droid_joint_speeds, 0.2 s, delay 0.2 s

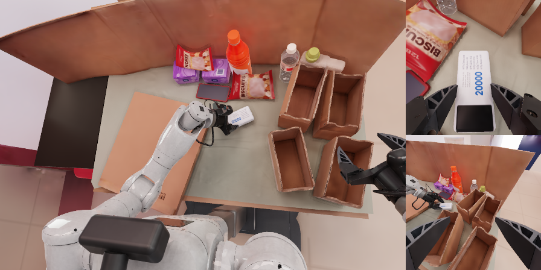R joints 12 56 -7 -129 55 32 47, 260 -414 365, 76 30 -58, 37 -93 0, 89. L joints 70 -85 -56 -78 31 47 -55, 431 -53 39, 21 -45 -87, -91 -42 0, 66. Camera 146 -202 978, 22 28 -93, 6 -96 -28

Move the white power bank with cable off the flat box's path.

[0.00, 0.00, 0.00, 0.00, 0.00, 0.00, 0.00, 0.01, 0.01, 0.00, 0.00, 0.01, 0.00, -0.01, 0.01, 0.00]
